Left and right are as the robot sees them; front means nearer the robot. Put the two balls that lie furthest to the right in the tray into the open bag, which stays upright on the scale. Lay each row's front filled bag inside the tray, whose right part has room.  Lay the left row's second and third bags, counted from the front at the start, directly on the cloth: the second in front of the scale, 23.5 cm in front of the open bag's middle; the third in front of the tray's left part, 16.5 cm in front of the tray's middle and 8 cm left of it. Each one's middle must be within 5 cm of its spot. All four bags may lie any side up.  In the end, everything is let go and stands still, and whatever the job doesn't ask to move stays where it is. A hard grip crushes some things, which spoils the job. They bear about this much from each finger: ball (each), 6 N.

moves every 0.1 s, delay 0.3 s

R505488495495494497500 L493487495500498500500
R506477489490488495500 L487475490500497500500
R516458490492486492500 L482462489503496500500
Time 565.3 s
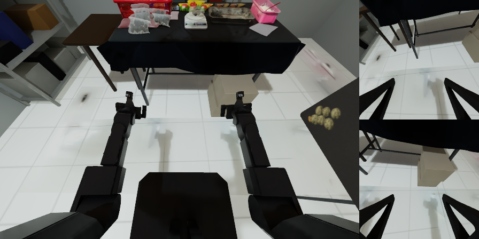C559 R574632353512552584599485495099e578609235 L437633356492554584598518498099e429609238

R516456491493486492500 L479463485502495502500
R512456493493485493500 L479465484501495501500
R513456494493485493500 L481464485502496501500
R516456494493486492500 L480463486502496502500
R515459492492486492500 L480465485502496501500
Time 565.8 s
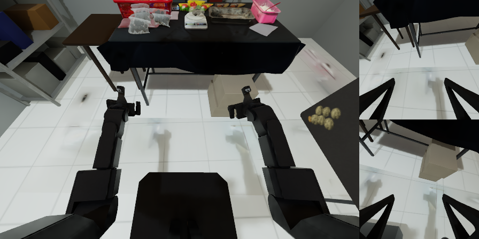C559 R578622345498571570595480523099e594603236 L431620351487556582598517504099e427608236

R513459492492486493500 L481465485502496501500
R514460492492486492500 L480465484501495502500
R514462492491486492500e544455519 L481464485502496501500
R514463492491486492500e546448519 L482463486502496501500
R517466490490485489500 L480462486502495502500
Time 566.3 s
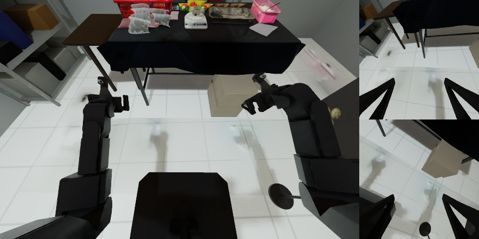C559 R585605340491583556586478547099e611591242 L423606346480555581598518511099e424607234

R513467490490485492500 L481461488503496502500
R512469491489486493500e540423515 L481458489503496501500
R522470489488487489500e539411512 L480456490503495502500
R525469489488487489500 L481456490504496502500
R519472489488487491500 L482458490504496502500
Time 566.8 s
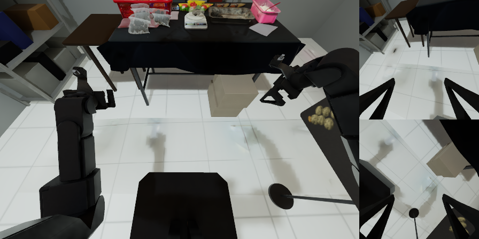C559 R589587334486592537567482572099e629566250 L415592338475557578597518518099e419605234

R519474490488488491500 L481458489503495502500
R522472489488488491500 L482458489503496502500
R523471490487488491500 L482457490504496502500
R522470488486488491500 L481459488503495502500
R518480492490492493500e490443507 L489471494504497502500e479486506
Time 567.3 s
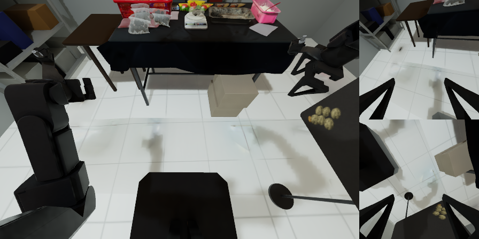C559 R596570328492599515544490589099e640528255 L406575333469557576595518526099e412602239

R515488496494497495500e493465503 L495484498504499502500e485491500
R508497500498500497500 L500497499
R499505500 L503501500
R498504500 L503501500
R498504500 L503501500
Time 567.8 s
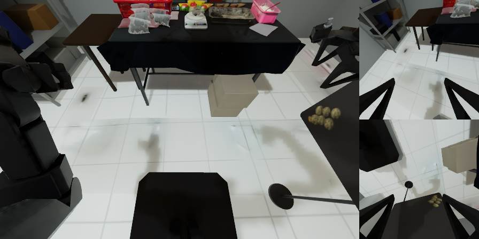C559 R603560324500600502533498594099e639504257 L399562330463554576593518533099e404597243

R498504500 L502501499
R498503501
R498502501
hold
hold
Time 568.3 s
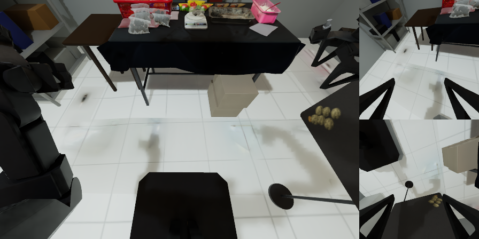C559 R603560324500600501532499595099e639504258 L400562330464554576593518532099e404597243

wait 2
B505500502
B510500503
B515500503
B518500503
B520500503
B520500503
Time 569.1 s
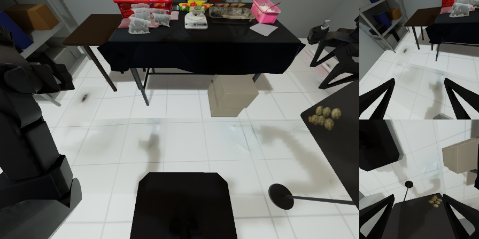C559 R603561325500600501532499595099e638504260 L400563330464554576593518532099e404597244

B520500503
B520500503
B520500503
B521500503
B521500503
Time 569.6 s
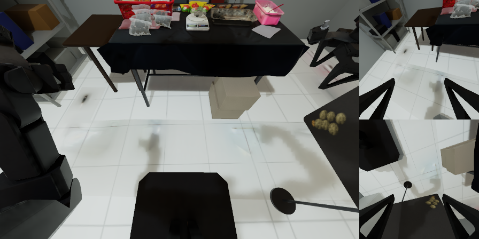C559 R603557324500600501530499596099e640501258 L400559323462554575592518534099e407593237

B521500503
B521500503
B520500504
B520501504
B520501503
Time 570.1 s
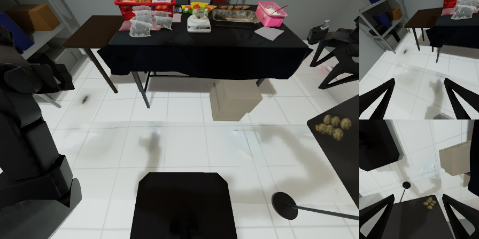C560 R603561325500600501529499596099e640504259 L400563324462554575592518534099e407597237

B520501503
B520501503
B521501503
B521500503
B521500503
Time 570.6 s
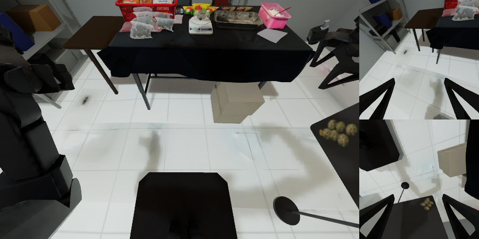C559 R601556322500600501530499595099e638499256 L398558322462554575592518534099e404592235

B520500503
B520501503
B520501504
B520501504
B521501503
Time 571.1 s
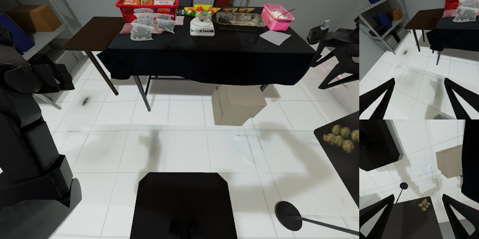C560 R602557321500600501530499595099e639500256 L400559323462554575593518533099e405593236

B521501503
B521501503
B520501503
B520501503
B520501504
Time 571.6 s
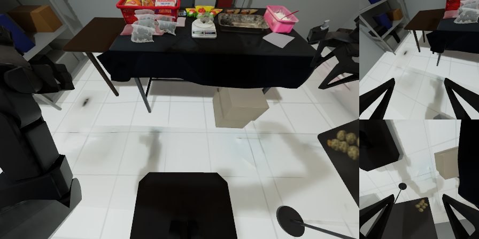C560 R605558325500600501531499595099e641502259 L402560327462554575593518533099e408595240

B520501503
B521500503
B521500503
B521500503
B520501503
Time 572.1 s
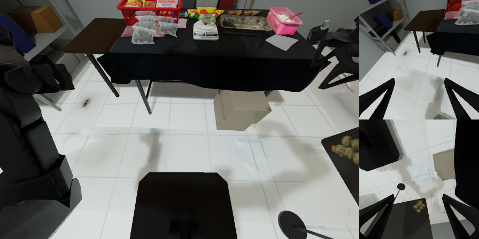C560 R607558324500600501530499595099e644501259 L404560324462554575592518534099e410594237

B520501503
B520501503
B520501504
B521501504
B521501503
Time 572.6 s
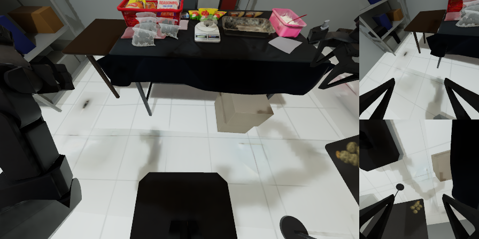C560 R603557321500600501530499595099e640501255 L400559323462554575593518533099e406593236

B521501503
B521501503
B520501503
B520501503
B520501503
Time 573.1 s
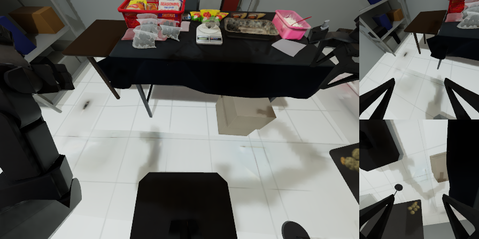C560 R605563323500600501530499595099e642507257 L403565323462554575592518534099e409599236

B520500503
B520500504
B520500504
B521501503
B521501503
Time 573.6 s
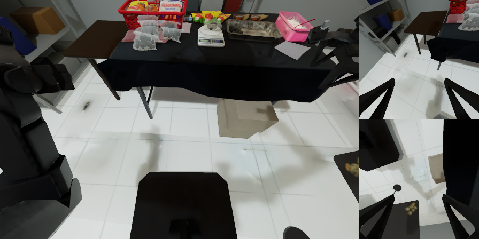C560 R607555317500600501531499595099e643498252 L404557320463554575593518533099e409591233

B521501503
B521501503
B520501503
B520501503
B520501503
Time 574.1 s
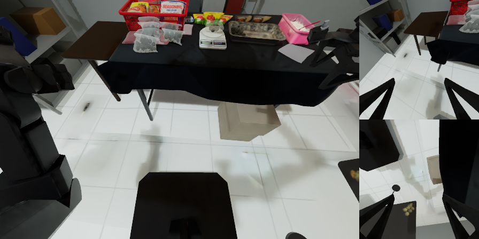C560 R602559322500600501530499595099e639502256 L400561322462554575592518534099e406595236

B520501503
B520501503
B521501504
B521501503
B521500503
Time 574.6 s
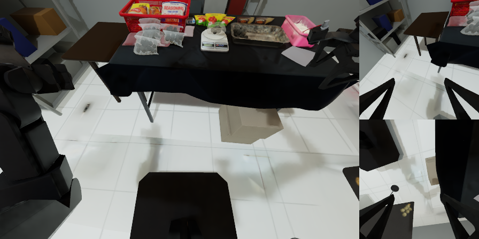C560 R605560322500600501530499595099e641503256 L402562323462554575592518534099e408596236

B521500503
B520500503
B520501503
B520501503
B520501504
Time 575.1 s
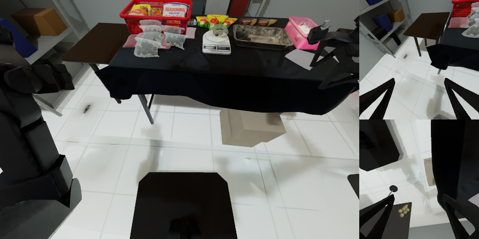C560 R603558322500600501531499595099e640501257 L400560324462554575593518533099e406594237

B521501504
B521501503
B521501503
B521501503
B520501503
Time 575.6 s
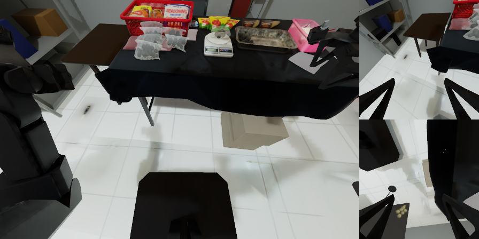C559 R604559322500600501530499595099e641502256 L401561323462554575593518533099e407595236

B520501503
B520501503
B520500503
B520500504
B521500503
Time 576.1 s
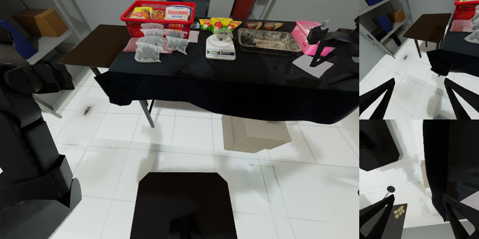C560 R605558321500600501532499595099e640501255 L402560326463554576593518532099e407594239

B521501503
B521501503
B521501503
B520501504
B520501504
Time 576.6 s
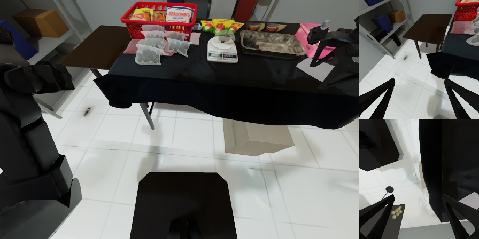C560 R603558320500600501530499595099e640501255 L400560320462554575592518534099e407594233

B520501503
B520501503
B521501503
B521501503
B521500503
